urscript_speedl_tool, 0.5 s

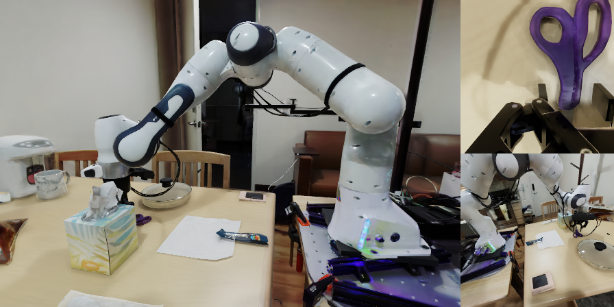R -345 395 674, 0 100 0, 78 0 -63, 53. Camera 408, 0 23 97, 100 -1 0

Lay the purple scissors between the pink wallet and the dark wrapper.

speedl(in_tool([0.000, 0.001, 0.000, 0.00, 0.00, 0.00]), a=5)
rq_move(104)
